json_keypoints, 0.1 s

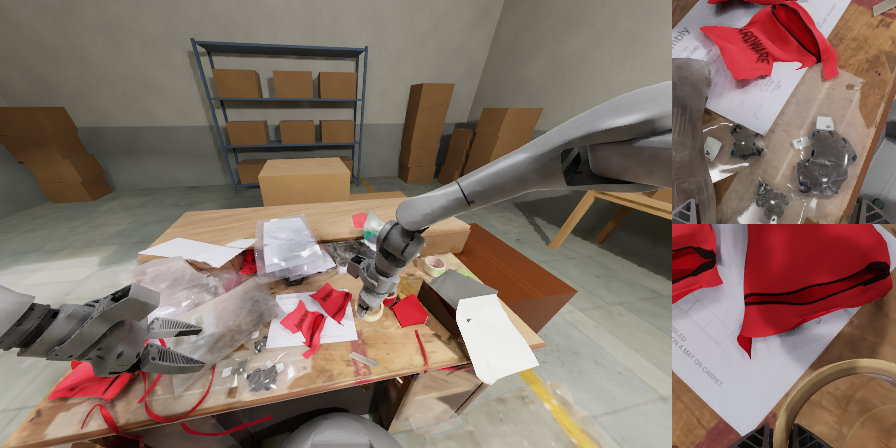R 434 -65 102, 14 15 -98, 73 -68 0, 8. L 283 343 202, 30 -44 -85, -83 -56 0, 83. Base. Camera 48 22 679, 85 0 -52, 0 -100 0
{"right": {"points": [416.8, -82.5, 219.7, 423.8, -55.0, 102.3, 444.4, -74.0, 102.4]}, "left": {"points": [247.0, 395.8, 303.5, 240.1, 314.1, 201.9, 325.2, 372.2, 201.6]}, "base": [0.0, 0.0, 0.000]}

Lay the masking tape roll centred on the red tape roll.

{"right": {"points": [441.8, -72.2, 226.3, 453.8, -45.4, 109.4, 469.2, -60.7, 109.5]}, "left": {"points": [247.1, 395.8, 303.5, 239.7, 313.8, 201.9, 325.7, 372.5, 201.6]}}
